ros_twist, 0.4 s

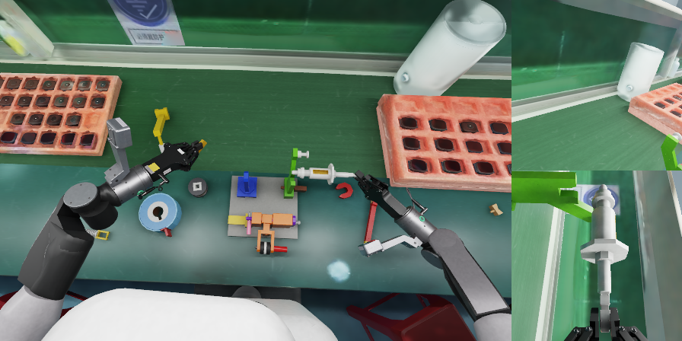R 371 -292 173, 71 70 0, 0 -1 100, 10. L 414 124 232, 66 -69 -30, -64 -73 25, 7. Camera 142 -32 841, 33 1 -94, 4 -100 0

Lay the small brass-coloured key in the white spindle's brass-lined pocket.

right_twist: {linear: {x: 0.000, y: 0.000, z: 0.000}, angular: {x: 0.00, y: 0.00, z: 0.00}}
right_gripper: {position: 0.000}
left_twist: {linear: {x: -0.023, y: -0.029, z: 0.008}, angular: {x: -0.03, y: 0.00, z: -0.09}}
left_gripper: {position: 0.000}
